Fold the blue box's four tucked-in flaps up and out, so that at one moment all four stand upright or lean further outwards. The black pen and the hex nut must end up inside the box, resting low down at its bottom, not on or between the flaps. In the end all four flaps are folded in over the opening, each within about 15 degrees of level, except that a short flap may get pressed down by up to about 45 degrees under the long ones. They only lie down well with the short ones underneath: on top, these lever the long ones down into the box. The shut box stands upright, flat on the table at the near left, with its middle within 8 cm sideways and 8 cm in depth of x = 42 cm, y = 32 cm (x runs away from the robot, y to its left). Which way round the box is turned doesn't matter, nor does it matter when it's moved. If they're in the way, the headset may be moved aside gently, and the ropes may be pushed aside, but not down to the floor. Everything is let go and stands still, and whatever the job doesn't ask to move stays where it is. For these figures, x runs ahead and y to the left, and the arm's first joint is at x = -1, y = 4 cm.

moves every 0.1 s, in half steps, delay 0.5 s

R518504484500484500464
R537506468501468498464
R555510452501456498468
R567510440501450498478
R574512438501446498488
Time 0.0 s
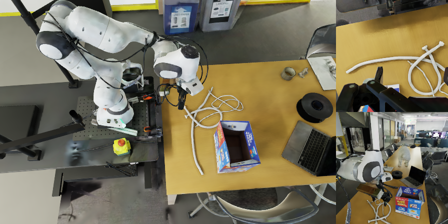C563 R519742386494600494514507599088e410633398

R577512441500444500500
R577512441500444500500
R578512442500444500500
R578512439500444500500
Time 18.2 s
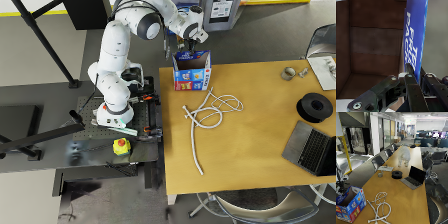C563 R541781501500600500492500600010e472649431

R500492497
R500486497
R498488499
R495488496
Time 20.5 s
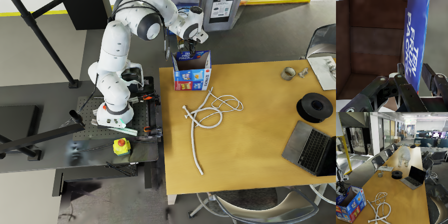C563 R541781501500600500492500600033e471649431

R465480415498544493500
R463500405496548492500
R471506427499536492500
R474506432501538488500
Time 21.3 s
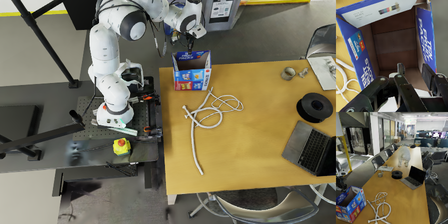C563 R537762487502600496517504598033e459638419

R483500446501534488500
R483500441501536488500
R480500434501540488500
R486500446503534490500
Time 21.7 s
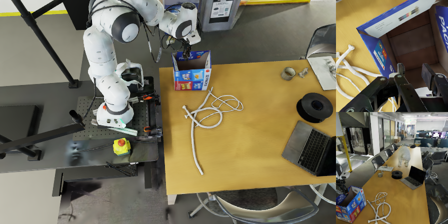C563 R532763476504600492536506593033e453635414

R484500439503536490500
R482502435501540488500
R487500449503532490500
R484500442502536491500
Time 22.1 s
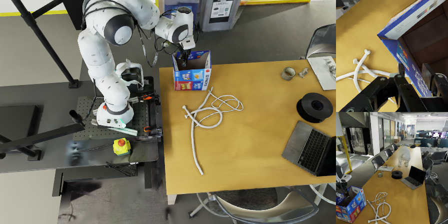C563 R528764466506599488553507584033e449633409

R481500437500540490500
R486500446501534493500
R482500438499536494500
R479498433498540493500
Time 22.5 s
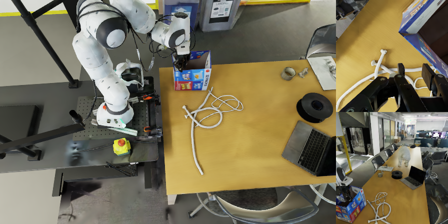C563 R524764455507598484569507572033e444631405

R483496444496534495500
R481496437496536495500
R477496432496540495500
R481496442498534496500
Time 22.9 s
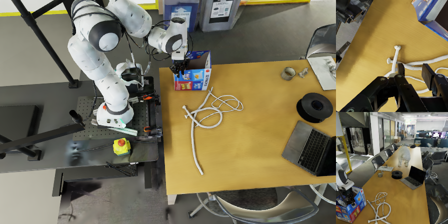C563 R521766445506598480581506558033e440631401

R481496437497536498500
R477496432495540496500
R483494444497534498500
R482496438497536498500
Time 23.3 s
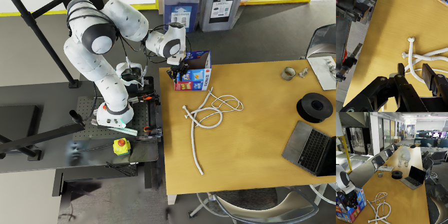C563 R516767434503597475592507538033e435630398

R479496433497540498500
R485496445497534498500
R482496438497536498500
R479498433497540498500
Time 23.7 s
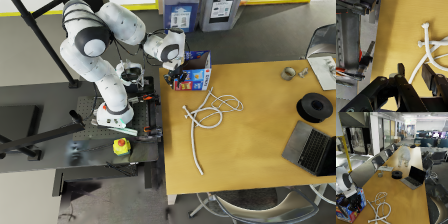C563 R512767424499596472597507522033e432630395

R485498445498532499500
R482498438498536499500
R479498433496540499500
R486496446497534500500
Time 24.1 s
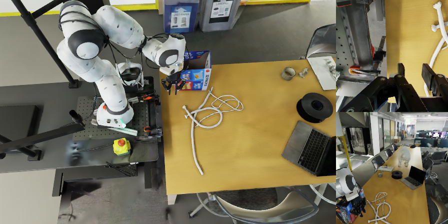C563 R508768414494595469600508503033e429630394

R484498439497536500500
R482498435497540500500
R486498446498534499500
R484500439497536500500
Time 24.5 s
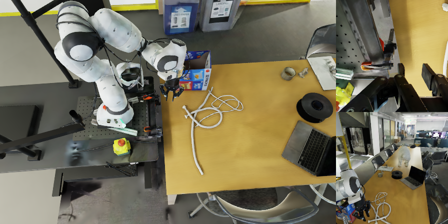C563 R504768404487594467598508484033e426630393

R480500434497540500500
R486498446499534502500
R486500441499536502500
R483500434499542502500
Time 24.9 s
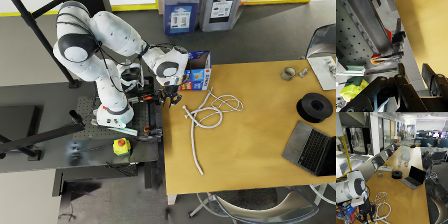C563 R500769394479592467593508465033e425631392

R490500444499534502500
R486502436499536502500
R486504431498542503500
R491504443499534504500
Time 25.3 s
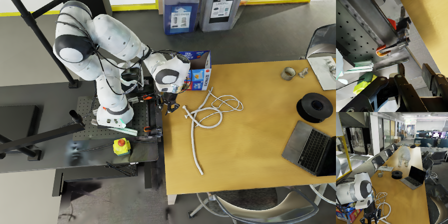C563 R495769383471591469584508446033e424631392

R489506436499538504500
R490508429498542506500
R498506440498534506500
R494514437499538507500
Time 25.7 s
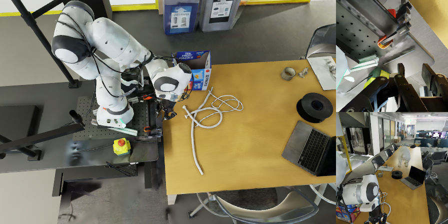C563 R490770375465590473573508432033e424631392

R489522436498544509500
R481538440498550509500
R475552445499554512500
R474570465500552510500
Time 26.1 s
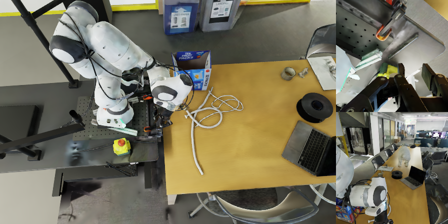C563 R485770366458589479558508419033e426631392

R484580482502548507500
R493578492502540504500
R501570496503534502500
R506560495502530501500
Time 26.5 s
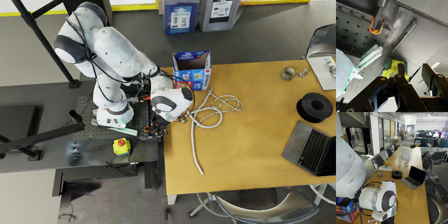C563 R478774357450586489536509407033e433631390

R511552493501526498500
R513544493500522497500
R515538491501518496500
R517534491501516496500
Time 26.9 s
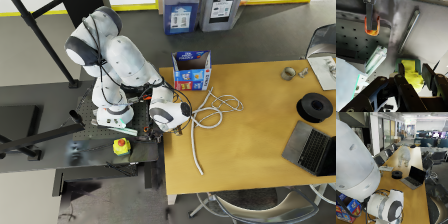C563 R472783356444583499516510402033e444632387

R517532491501516496500
R517532491501516496500
R519532489502516494500
R520528488502514494500
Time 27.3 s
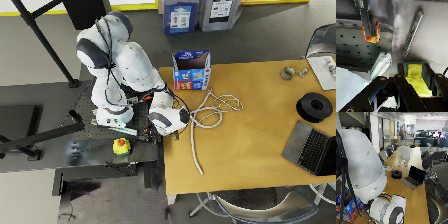C563 R469788357442581504507510401033e451633385

R523524487501510493500
R525518487501508493500
R525516487501506493500
R527514488501506493500
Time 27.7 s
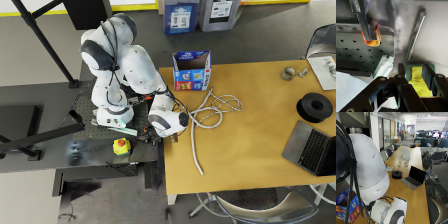C563 R468791357442581507502510401033e455634385

R527514488501506493500
R521512489501504496500
R515508491
R506506495
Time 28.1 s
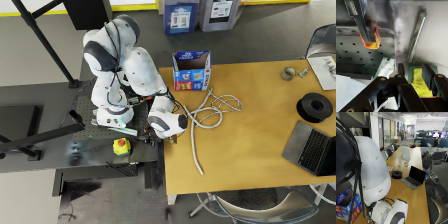C563 R467792357442581508500510401033e457635384

hold
hold
R499498504
R499496504
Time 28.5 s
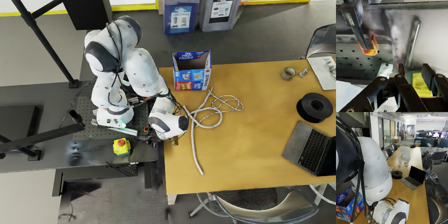C563 R470794356444582510496509401033e458636383

R500496503
R500496503
R500496503
R500496503
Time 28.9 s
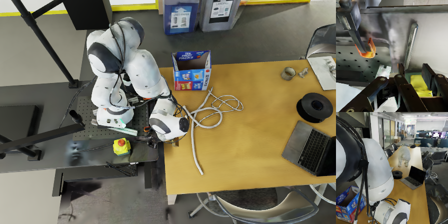C563 R470794355444582510497510401033e460636383

R499496502
R499496502
R499496502
R498496503
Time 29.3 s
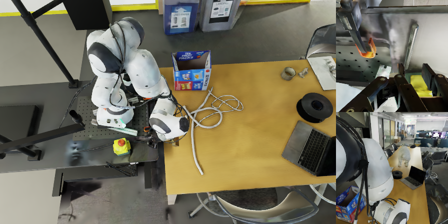C563 R471794356444582510498510401033e460636383

R498496503
R498498503
R498498503
R495498504
R496498502
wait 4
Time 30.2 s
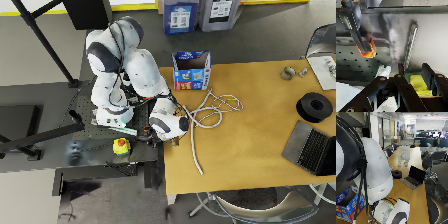C563 R471794356444582510498510401033e459636383

R498506499
R496512499
R496518499
R494522498
R495528496
R496534495
R496536495
R498538493498502499500
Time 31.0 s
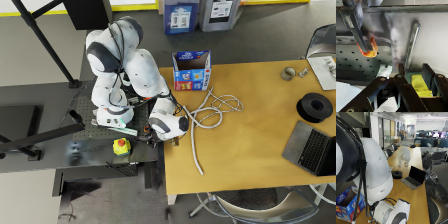C563 R470794356444582510497511401033e459636383

R498538493
R498538493e553522506
R498540493e555524507
R498540493
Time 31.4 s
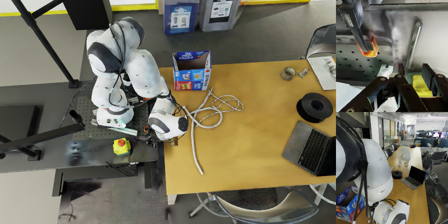C563 R469795357444582510497511401033e460636383

R499536492
R499536492
R500536490
R500536490e554528512
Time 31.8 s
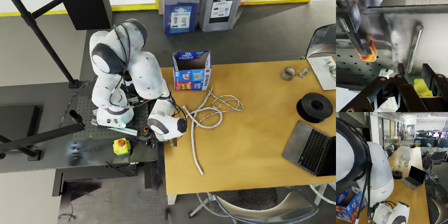C563 R468798357444582512495511401033e464638383

R502532491e552526515
R503534490
R503534487
R504532485
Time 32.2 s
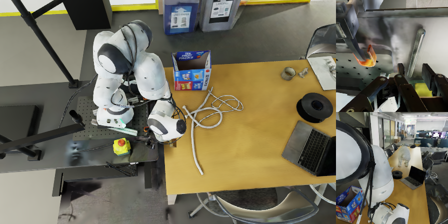C563 R468801357444582512496511401033e467639384

R502532484
R505534484e555532515
R507530485e549530515
R508526483
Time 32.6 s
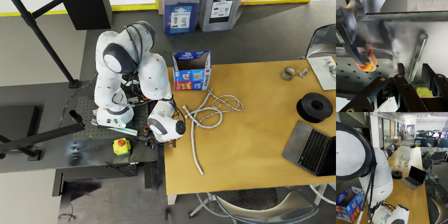C563 R467803358444582512495512401033e471641385

R506522482
R505518481
R500500500500500500500
hold
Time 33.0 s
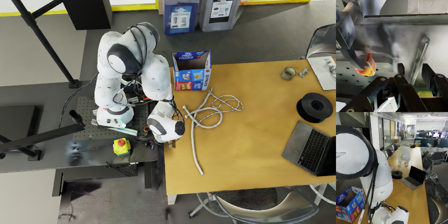C563 R467805358445582513495512401033e474642385

hold
hold
hold
hold
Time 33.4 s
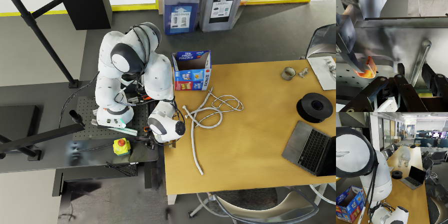C563 R467806358444582512495512401033e475643387

R497500500500500500468
R497500500500500500468
R497500500500500500471
R499500502500500500481
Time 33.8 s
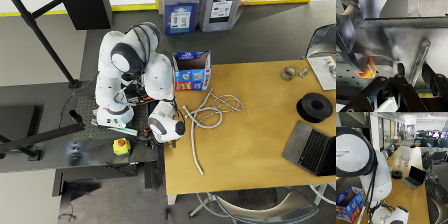C563 R467806358444582512495512401033e475643387

R500502500500500500491
R500502500500500500491
R500502500500500500491
hold
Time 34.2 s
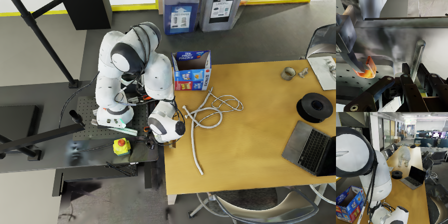C563 R467806358444582512495512401014e475643387

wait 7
R514458495500488497491
R528414494498476496491
R538390500499466494491
R546378513500466490491
R547386531503462487491
R541398545501458486491
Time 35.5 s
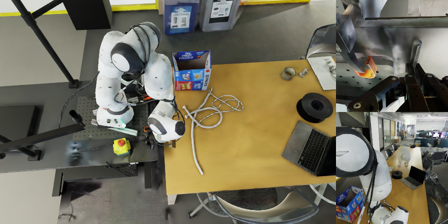C563 R467806358444582512495512401009e474642387

R537414557501454486491
R536428564498452486491
R536436564498450486491
R538442562498448486491
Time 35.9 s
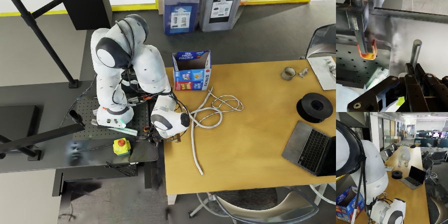C563 R473795357444583502513512402009e462637388

R537444560498448486492
R537444557498446486492
R537444554500444487492e415502495
R538444552500444487492e422504495
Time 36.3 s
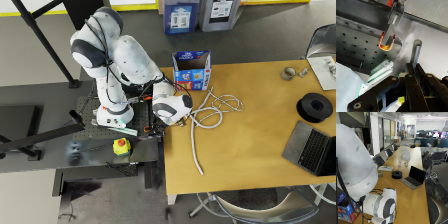C563 R480784366450586493537514408009e443632387

R539444551501444488492
R539444551503446490492
R539444554503446490492
R540444556503446490492
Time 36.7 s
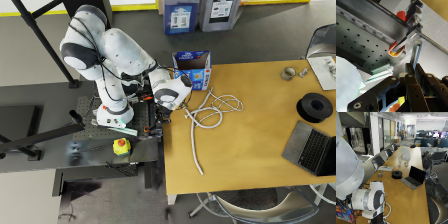C563 R486778377459589482561513422009e433631386

R540444556503446492492
R540444556503446492492
R543444556505446494492
R545444556505446494492
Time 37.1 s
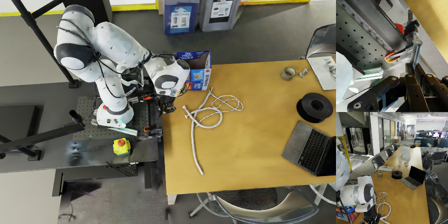C563 R493773387470592475581511443009e426631386

R545446556505446494492
R546448558505448494492
R546450561506448495492
R546454564508448493492
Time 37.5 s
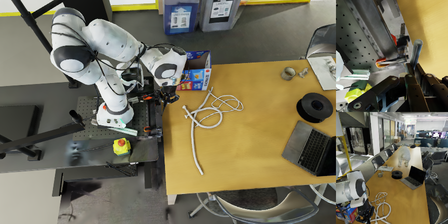C563 R498768398481594472595510469009e422632384

R548456565509446495492
R548460568511446496492
R547462570511448496492
R549464571510448497492
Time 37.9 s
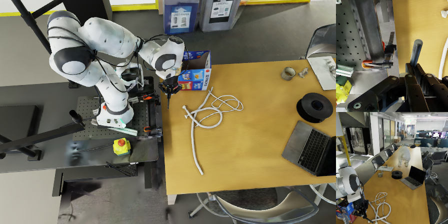C563 R504762408491596472600509497009e420632382

R549468571511448499492
R550474572510450500492
R550480572509450502492
R552484573508452503492
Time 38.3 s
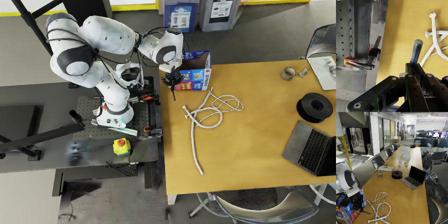C563 R509758418500597476596507526009e422633380

R552486573508452503492
R553490575508452503492
R555492576506452505492
R554494577506454505492
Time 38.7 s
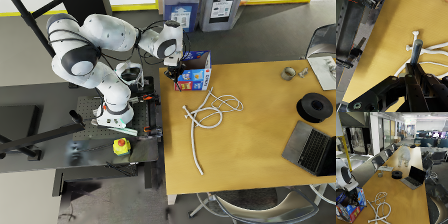C563 R514754429506598483585504552009e424632380

R554496583505452504492
R556500587505450504492
R548500565503464502492
R548500565502466504492
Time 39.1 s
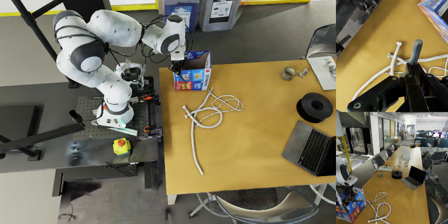C563 R518752441507599489569503573009e430631383

R550500572502462504492
R544498560500470503492
R547500567500468503492
R545500566500468503492
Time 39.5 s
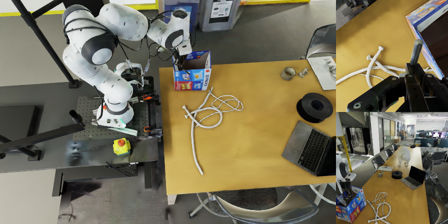C563 R523752453506600496548501588009e437631389

R545500566500468503492
R538498545499478502492
R533498539499482502492
R530498533499484502492
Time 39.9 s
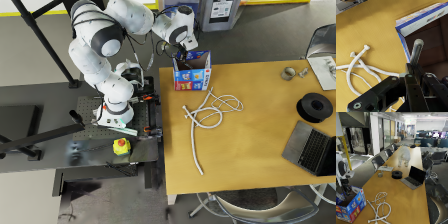C563 R527753463504600499531500595009e443631397

R525496532499484502492
R523494528499486502492
R520494526496488502492
R518494522496490502492
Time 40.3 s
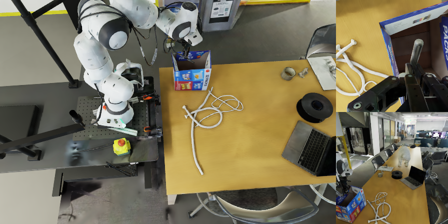C563 R530753471502600501516499599009e447632404

R517494521496492502492
R514494521498492503492
R512492517498492503492
R510492513495494504492
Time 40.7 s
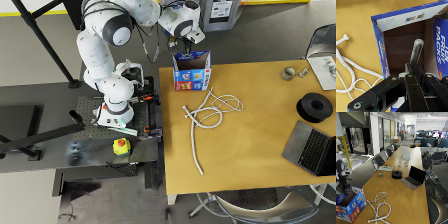C563 R532754476501600502508498600009e449633409

R508492506495498504492
R506492505
R505492504
R503492502
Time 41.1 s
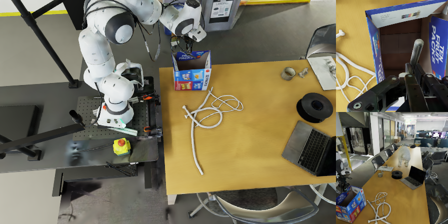C563 R534754479501600502503498600009e450633412

R503492502
R503494502
hold
hold
